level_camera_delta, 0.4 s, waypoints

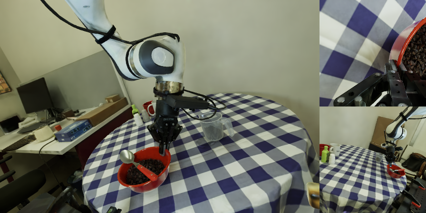R -74 277 425, -36 89 -29, -70 -46 -54, 7. Camera 343, -9 29 95, 95 30 0

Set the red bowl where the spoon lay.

R497519497500498500493
